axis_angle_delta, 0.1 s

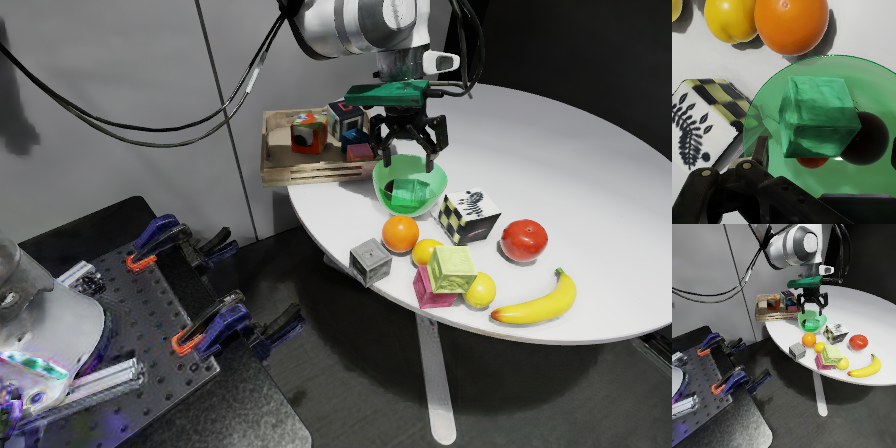R 620 -81 105, -5 -29 -96, -21 94 -28, 88. Camera 155 -388 493, 47 53 -71, 75 -66 0

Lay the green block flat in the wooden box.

position: 0.2 -0.3 -1.9; rotation: 0.34 0.35 0.87 1.8; gripper: 8.8
